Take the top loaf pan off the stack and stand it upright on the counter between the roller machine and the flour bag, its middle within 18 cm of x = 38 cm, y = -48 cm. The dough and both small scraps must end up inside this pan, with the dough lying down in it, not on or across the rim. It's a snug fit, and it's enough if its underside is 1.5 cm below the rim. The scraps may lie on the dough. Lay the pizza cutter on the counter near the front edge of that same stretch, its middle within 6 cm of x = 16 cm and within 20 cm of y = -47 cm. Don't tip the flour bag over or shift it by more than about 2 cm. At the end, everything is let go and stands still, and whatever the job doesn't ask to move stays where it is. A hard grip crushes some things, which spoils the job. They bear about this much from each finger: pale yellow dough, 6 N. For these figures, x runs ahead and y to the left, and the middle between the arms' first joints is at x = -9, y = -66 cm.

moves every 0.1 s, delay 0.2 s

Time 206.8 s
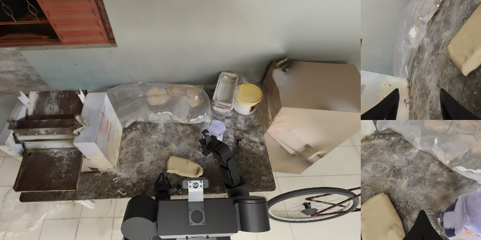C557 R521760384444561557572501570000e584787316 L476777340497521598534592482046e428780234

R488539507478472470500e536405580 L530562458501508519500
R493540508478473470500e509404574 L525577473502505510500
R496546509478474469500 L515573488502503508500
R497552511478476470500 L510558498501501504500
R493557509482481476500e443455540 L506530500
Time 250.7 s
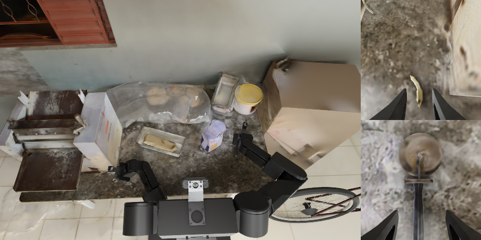C557 R591796402509592537597500477055e632739329 L400804349429570493489499599029e466797294

L497506499499500500500
L497506499
L499508500
L499509501
L500508501
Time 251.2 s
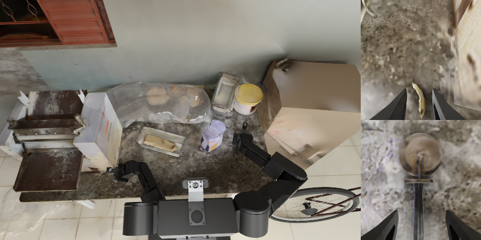C557 R591796402509592537597500477055e632739329 L397806348428569492488498599029e464797293

L501507501
L502508501
L502508501
L501508501
L500500500500500500500
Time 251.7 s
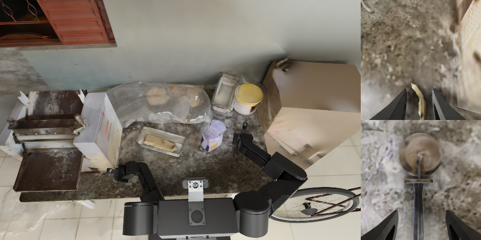C557 R591796402509592537597500477055e632739329 L397808348428569492488498599029e463798292

L500500500
hold
hold
L501502500
L501503500
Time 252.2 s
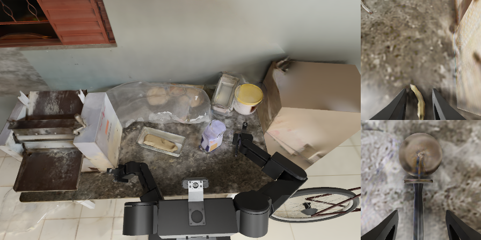C557 R591796402509592537597500477055e632739329 L397808348428569493488498599029e462798292

L501503500500500500470
L501504500500500500470
L501503501500501500483
L502503501499501499492
L502503500499500499493
L502503500499500499493
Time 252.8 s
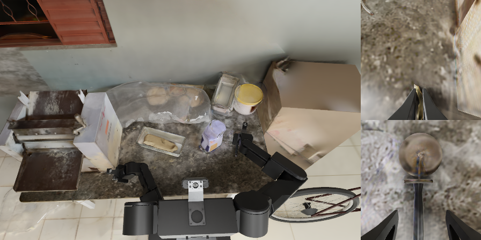C557 R591796402509592537597500477055e632739329 L396808348427568493488497599007e462798292

L501503501
L503493501
L505484501
L507474501
L507463503504499501493
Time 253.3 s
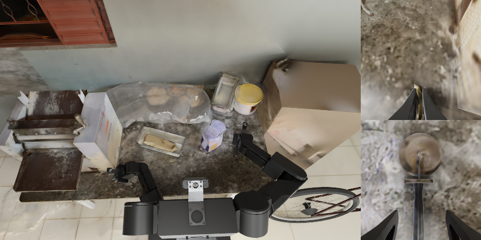C557 R591796402509592537597500477055e632739329 L397808348428569492489501599007e462798292

L504469505506498501493
L501483503506498501493
L499493501503499500493
L499494500
L499493500
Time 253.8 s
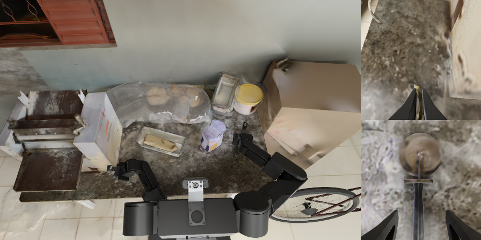C557 R591796402509592537597500477055e632739329 L399800348428569492489501599007e467797295

L499493500503499501493
L500494501
L501497501
L501498502
L500498501
hold
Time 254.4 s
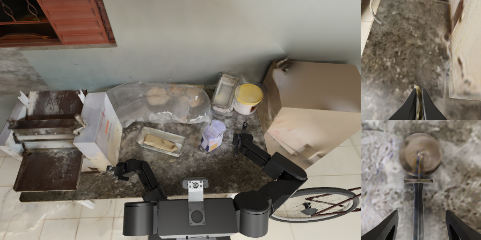C557 R591796402509592537597500477055e632739329 L399799348428569492489499599007e467797295

hold
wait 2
L502496501500507501494
L504492503500515501494
L508484501499526504494
L508479499499534505494
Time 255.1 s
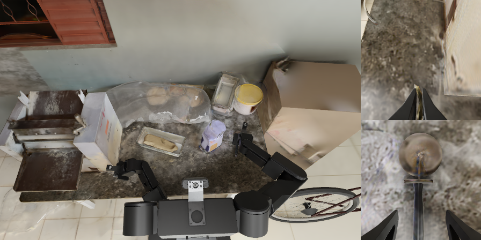C557 R591796402509592537597500477055e632739329 L400798350429570498495497600007e465797293

L510473500501537506494
L511470503502537507494e459497452
L516471508501537507494e460493462
L521474510501536505494
L529477522501535505494
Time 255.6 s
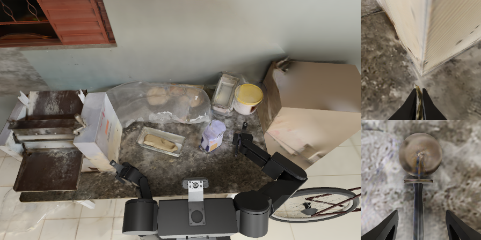C557 R591796402509592537597500477055e632739329 L408790355440568542555497584007e451798273

L535479530500533505494
L544488539499527502494
L543489545500520503494
L546494549499518501494
L546503548497517501494e508500548
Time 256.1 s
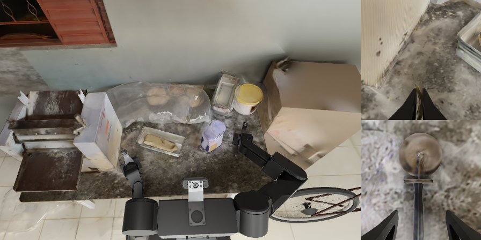C557 R591796402509592537597500477055e632739329 L423781367466566567589499545007e435794270

L546506548497516500494e510498547
L548507548496516499494
L543514546493515501494
L538521544492513501494
L530534536489509500494
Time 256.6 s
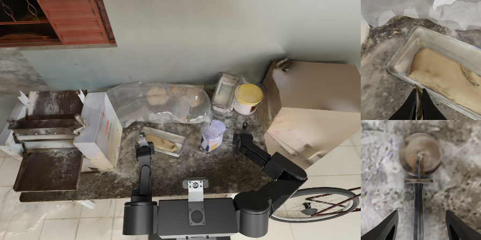C557 R591796402509592537597500477055e632739329 L447777393489565575599500514007e437793296

L521543528486506500494
L513544519486503501494
L507540514487501501494
L504527507492501501524
L501515503496500501524
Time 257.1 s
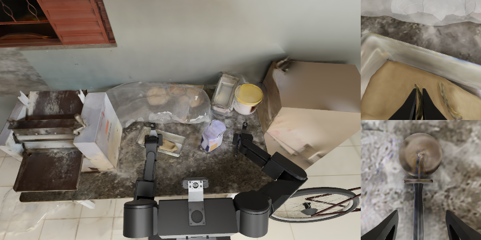C557 R591796402509592537597500477055e632739329 L458787408499575566600500502007e440790309

L501508499498500501519
L501507499
L501507499
L501507499
L500507499
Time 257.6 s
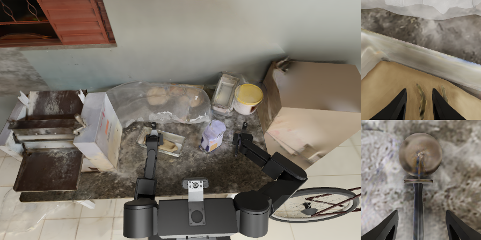C557 R591796402509592537597500477055e632739329 L459792410499578562600500502029e440790311

L500505499
L500503499
hold
hold
hold
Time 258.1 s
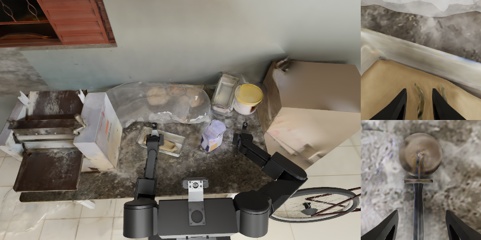C557 R591796402509592537597500477055e632739329 L459793409499579561600500501029e440790311

R500508505 L499488496504500500500
R499517509500501500500 L499475493507500500500
R501524508498503500500 L493457478515500500500
R497527505 L487446465522499500500
R499527499 L478453449523499500500
R501527495 L471459444522498500500
R500518495498501501460 L475469451517499500500
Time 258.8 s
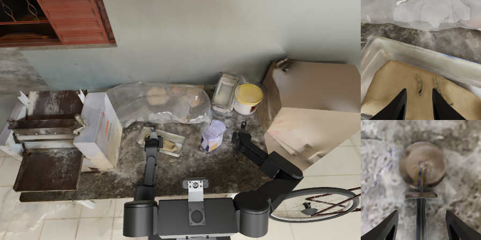C557 R591801407510592539597500476055e629741331 L459782403500569573600500501029e440792305

R498511495498501501460 L482476461513499501500
R498507496498500501460 L490483480508500501500
R498507496498500501462 L495488491504500500500
R498507496499500501462 L497493497
R499507496498501501462 L498494497
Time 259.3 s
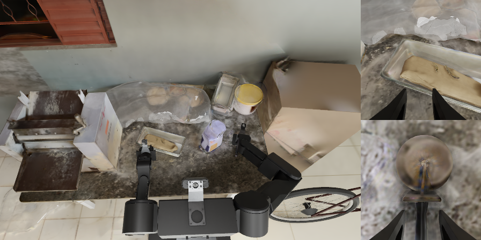C557 R591805407510592538597499475039e628744331 L451771385497549587600501503029e433794282

R501496495 L498494497
R503484496 L498494497
R505472498 L498496497
R507465501 L499498498
R505471505504499499490
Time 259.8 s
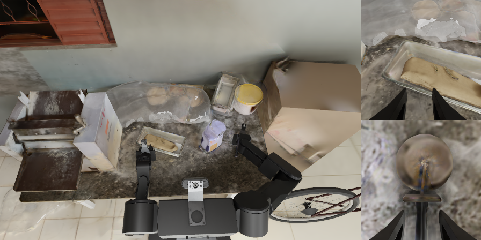C557 R592804405509593535597500474039e629743331 L450770384497547588600500503029e433794281

R501483504503498499490
R498493502
R499493503e500501499
R499492503e501501499
R500492504503500500490
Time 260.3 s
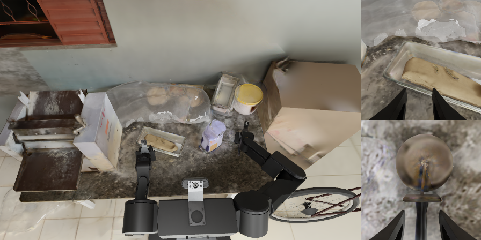C557 R593798404510593534597499474039e631739330 L450769384497547588600500503029e433794281

R499496500
R499497501
R500498501
hold
hold
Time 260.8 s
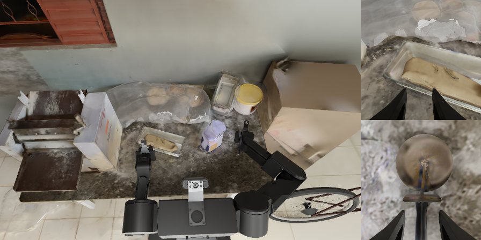C557 R593797405509593536597500475039e631739330 L450769384497547588600500503029e433794281

hold
hold
R502496488500495500490
R505491477500489499490
R504484455500480499490
R499479443500474500490
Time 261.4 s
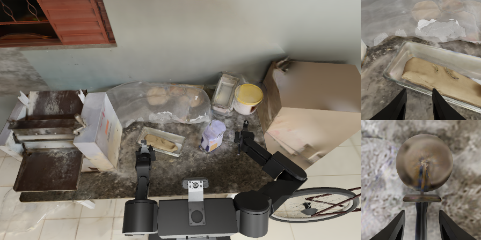C557 R593795403507593537598500480039e633738327 L450769384497547588600500503029e433794281

R477484438499470501490
R461489443500470500490
R444496449499470501490
R441502450498471501490e499509497
R441503455498472501490e494517505
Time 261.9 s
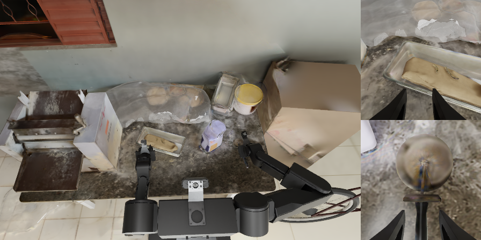C557 R586787379491592538597499525039e645727312 L450769384497547588600500503029e433794281

R438504458498472502490
R431501467500471502490
R431503470499472501490
R429500479500472502490
R429500484501472502490
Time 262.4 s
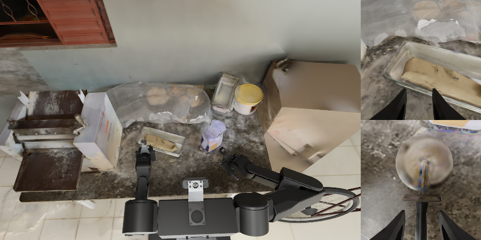C557 R558790359476593527574499568039e640735317 L450769384497547588600500503029e433794281

R430501487501472501490
R431503488500473501490
R434505492500474500490
R436507493500474499490
R439517494500476499490
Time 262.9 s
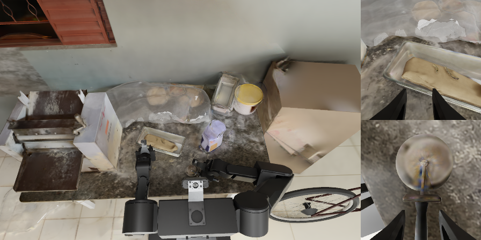C557 R523790347463592511531501595039e619750337 L450769384497547588600500503029e433794281

R442526494500478498490
R469539498499489497490e464504519
R490542505500498498490e486503506
R509535509501502495490
R508526507500502496490
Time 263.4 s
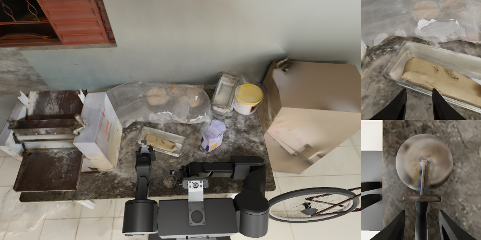C557 R496799341459591498496501600039e595756351 L450769384497547588600500503029e433794281

R503515501499500498518
R503510499499500498518
R503507499499501498517
R503507499
R502506498
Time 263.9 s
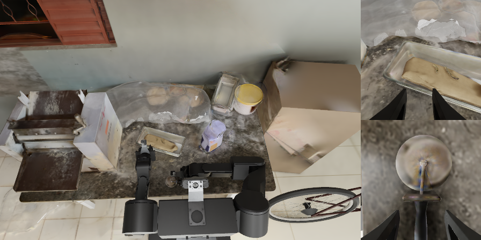C557 R498806343461592500497499600054e595756350 L450769384497547588600500503029e433794281

R502506498
R502505500
R502504501
R501502500
hold
